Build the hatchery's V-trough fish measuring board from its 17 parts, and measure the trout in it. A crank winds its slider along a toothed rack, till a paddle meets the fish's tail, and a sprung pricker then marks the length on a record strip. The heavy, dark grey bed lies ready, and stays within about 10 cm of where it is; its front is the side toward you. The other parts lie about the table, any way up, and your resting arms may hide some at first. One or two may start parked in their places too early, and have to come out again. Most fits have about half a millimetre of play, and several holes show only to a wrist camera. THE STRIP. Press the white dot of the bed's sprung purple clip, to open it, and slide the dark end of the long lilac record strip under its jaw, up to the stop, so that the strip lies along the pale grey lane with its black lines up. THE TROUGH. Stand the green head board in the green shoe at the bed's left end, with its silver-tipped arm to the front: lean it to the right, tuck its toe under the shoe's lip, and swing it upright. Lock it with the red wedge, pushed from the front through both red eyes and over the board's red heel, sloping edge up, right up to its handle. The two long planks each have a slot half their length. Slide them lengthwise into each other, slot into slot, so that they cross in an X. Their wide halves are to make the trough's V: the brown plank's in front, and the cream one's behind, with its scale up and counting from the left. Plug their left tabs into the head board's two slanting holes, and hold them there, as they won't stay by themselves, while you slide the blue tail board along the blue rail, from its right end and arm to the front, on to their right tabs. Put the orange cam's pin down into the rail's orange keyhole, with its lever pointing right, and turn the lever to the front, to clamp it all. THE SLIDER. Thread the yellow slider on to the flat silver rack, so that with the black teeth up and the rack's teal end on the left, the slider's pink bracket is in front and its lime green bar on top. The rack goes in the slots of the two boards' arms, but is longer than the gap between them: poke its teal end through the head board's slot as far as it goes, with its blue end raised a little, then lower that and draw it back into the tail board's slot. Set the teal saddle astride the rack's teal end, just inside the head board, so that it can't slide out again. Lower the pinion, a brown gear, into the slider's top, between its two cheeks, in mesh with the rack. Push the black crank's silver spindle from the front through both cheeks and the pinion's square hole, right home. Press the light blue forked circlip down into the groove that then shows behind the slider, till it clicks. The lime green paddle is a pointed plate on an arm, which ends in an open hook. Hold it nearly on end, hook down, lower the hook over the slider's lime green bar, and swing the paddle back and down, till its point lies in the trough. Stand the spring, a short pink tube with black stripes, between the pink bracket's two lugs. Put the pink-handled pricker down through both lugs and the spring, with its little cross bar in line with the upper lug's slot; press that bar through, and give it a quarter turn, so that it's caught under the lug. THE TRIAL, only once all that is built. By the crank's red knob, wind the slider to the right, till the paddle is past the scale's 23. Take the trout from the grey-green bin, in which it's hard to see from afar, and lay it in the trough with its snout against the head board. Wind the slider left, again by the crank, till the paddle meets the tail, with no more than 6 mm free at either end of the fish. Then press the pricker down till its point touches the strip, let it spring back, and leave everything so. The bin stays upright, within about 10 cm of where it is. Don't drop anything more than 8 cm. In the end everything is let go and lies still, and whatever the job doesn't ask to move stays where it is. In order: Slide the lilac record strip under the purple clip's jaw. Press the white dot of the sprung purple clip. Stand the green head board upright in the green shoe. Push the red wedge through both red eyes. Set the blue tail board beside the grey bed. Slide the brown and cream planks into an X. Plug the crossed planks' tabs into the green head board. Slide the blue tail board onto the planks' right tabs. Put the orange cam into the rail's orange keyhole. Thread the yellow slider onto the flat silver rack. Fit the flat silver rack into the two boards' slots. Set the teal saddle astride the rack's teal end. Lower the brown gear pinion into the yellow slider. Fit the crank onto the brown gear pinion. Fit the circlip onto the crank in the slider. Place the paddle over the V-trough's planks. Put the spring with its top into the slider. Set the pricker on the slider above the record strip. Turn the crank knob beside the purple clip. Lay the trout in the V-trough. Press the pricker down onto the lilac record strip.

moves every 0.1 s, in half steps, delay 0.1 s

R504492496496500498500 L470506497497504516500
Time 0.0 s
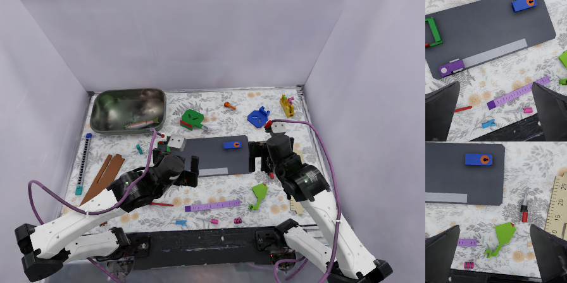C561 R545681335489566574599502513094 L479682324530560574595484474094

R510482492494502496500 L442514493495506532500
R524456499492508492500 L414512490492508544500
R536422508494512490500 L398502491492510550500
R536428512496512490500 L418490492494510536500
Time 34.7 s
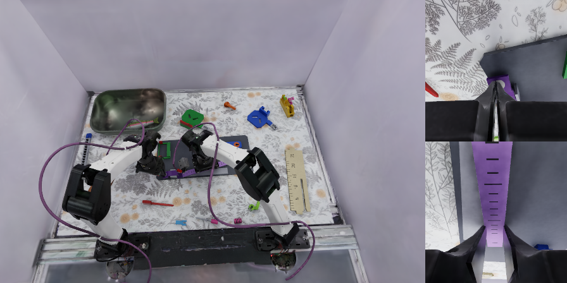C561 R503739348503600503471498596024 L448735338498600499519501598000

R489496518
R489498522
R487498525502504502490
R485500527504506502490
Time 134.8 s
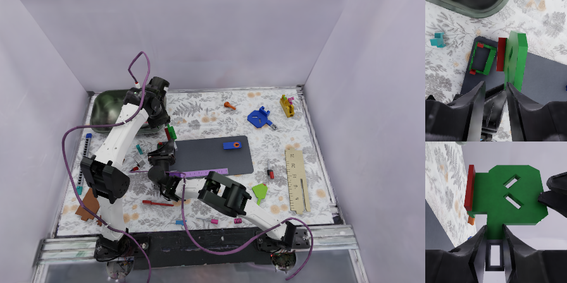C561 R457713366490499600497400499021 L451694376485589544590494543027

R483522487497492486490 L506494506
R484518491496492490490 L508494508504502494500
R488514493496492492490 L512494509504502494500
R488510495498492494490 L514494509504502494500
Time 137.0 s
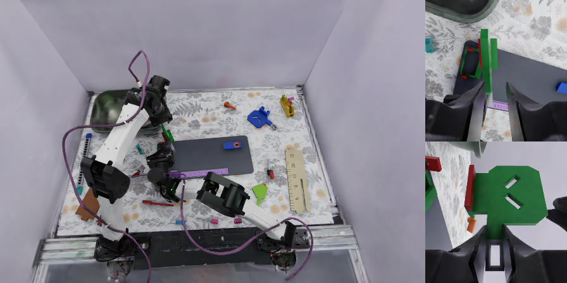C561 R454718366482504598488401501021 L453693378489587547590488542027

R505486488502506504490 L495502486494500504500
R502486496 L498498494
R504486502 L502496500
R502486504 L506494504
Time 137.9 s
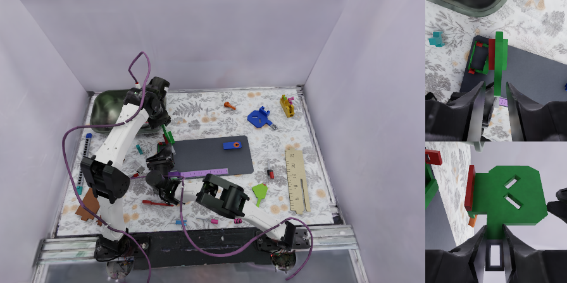C561 R455718364486503599489401501021 L452694376486589544590493543027

R496492500 L504502502
R496494500 L504506500
R496496500 L502506500
L502506500
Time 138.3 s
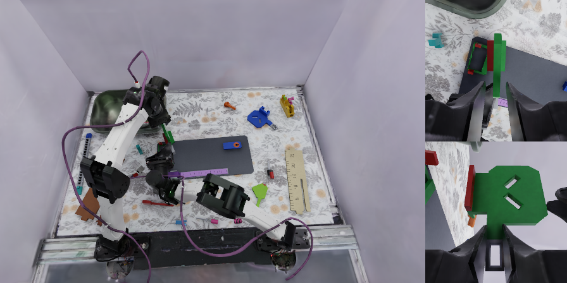C561 R455717364486503599489401501021 L452693376487588545590492543027

L502512506500504496495
L501518512502504494495
L501530514500506494495
L497534512500504494500
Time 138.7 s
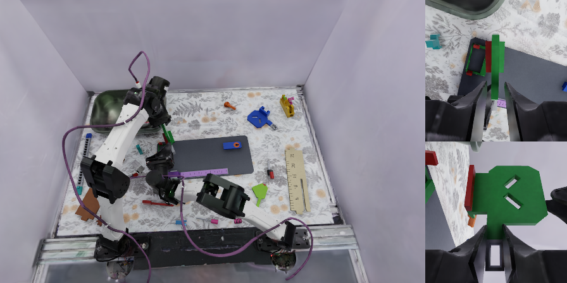C561 R455717364486502599489401501021 L452694377488588545590491542023

L495528514502504494500
L495526516
L495512514
L497508514
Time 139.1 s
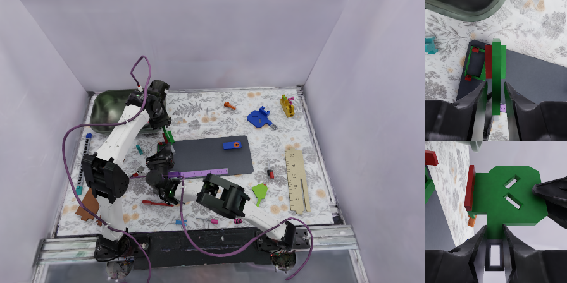C561 R455717364486502599489401501021 L452700379489589544591491541022

L498510510
L496516508
L494518508500500498500
L494520506
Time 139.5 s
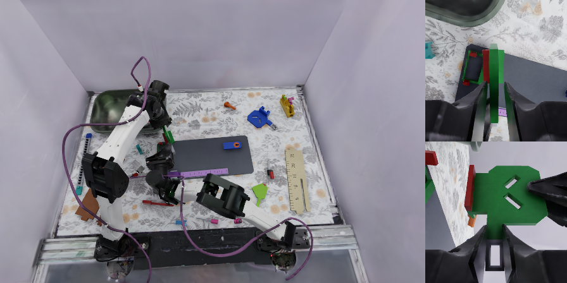C561 R455717364486502599489401501021 L452702380490589545591489540022

L492520506498500500500
L494522504
L494516502
L494516502
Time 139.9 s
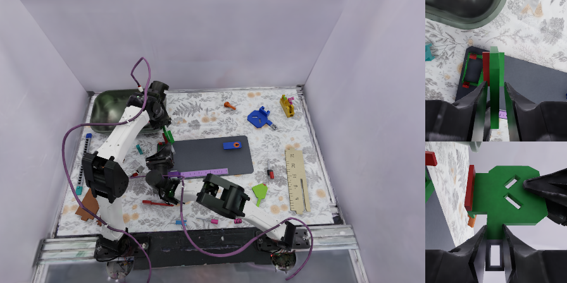C561 R455717364486502599490401501021 L451703381490588546591489540022

L494516502
L494516502
L494516502
L496516500
L498516500
L500512498
L502508500
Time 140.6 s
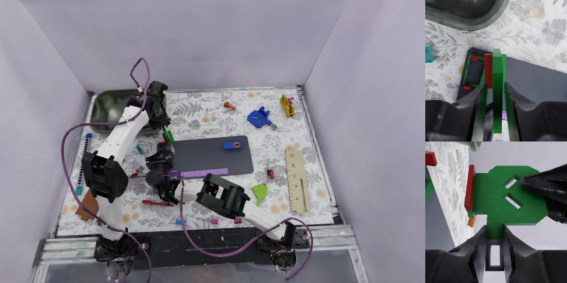C561 R455717364486502599490401501021 L450704381490589545591490541022

hold
hold
L500498500500500500478
L500498500500500500478
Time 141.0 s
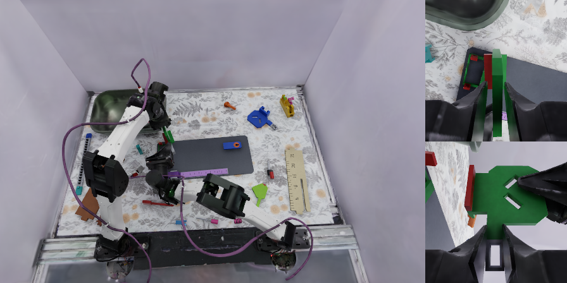C561 R455717364486502599490401501021 L451705381490589545591490540018

L500498500500500500486
L500498500500498498491
L500498500500498498491
L500498500500498498491
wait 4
R500500500500500502518
R500500500500500502518
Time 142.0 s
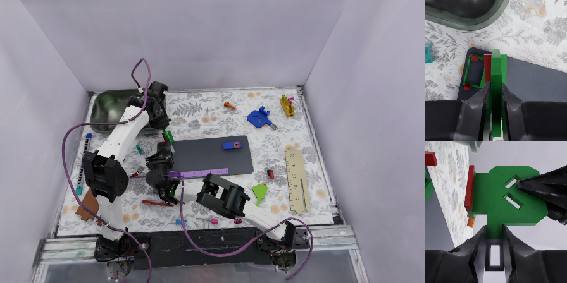C561 R455717364485502599489401501021 L450705381490589545591490540010

R500500500500500502517
R502504500
R502508500 L502496500
R502510500 L502496498
